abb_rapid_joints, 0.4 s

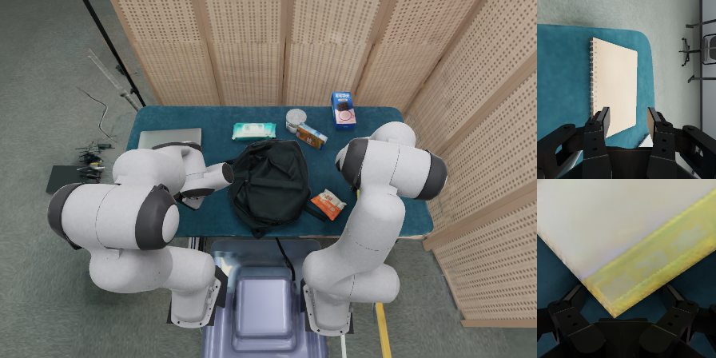R joints -8 23 -10 -138 9 160 57, 457 -418 7, -2 -1 -100, -78 62 0, 85. L joints -4 -9 -1 -165 68 121 82, 306 382 131, -1 80 -60, 13 60 79, 42. Camera -128 -40 1134, 46 3 -89, 5 -100 -1
T_ROB_R: MoveAbsJ [-8.3,22.6,-10.2,-138.3,9.3,159.7,57.1], vmax, fine, tool0;
T_ROB_R: g_MoveTo 84.6;
T_ROB_L: MoveAbsJ [-4.2,-9.3,-0.9,-164.5,67.6,121.3,81.8], vmax, fine, tool0;
T_ROB_L: g_MoveTo 41.7;

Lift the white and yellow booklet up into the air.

T_ROB_R: MoveAbsJ [-9.7,22.5,-9.3,-138.0,10.4,159.1,55.2], vmax, fine, tool0;
T_ROB_R: g_MoveTo 85.0;
T_ROB_L: g_MoveTo 41.6;
